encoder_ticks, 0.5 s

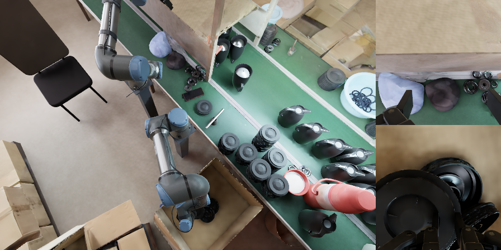R joints -203 -160 -96 -28 108 94, -251 -714 -239, 38 10 -92, 44 85 27, 21. L joints -46 -54 -111 -85 69 40, 377 304 516, 48 -3 -88, -1 -100 3, 87. Camera -242 -622 1361, 23 27 -94, 76 -65 0
-263,223,956,1729,3276,3113,21,1527,1434,789,1080,2838,2502,87

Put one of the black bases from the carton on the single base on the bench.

-265,243,948,1716,3278,3113,0,1527,1434,789,1080,2838,2502,88
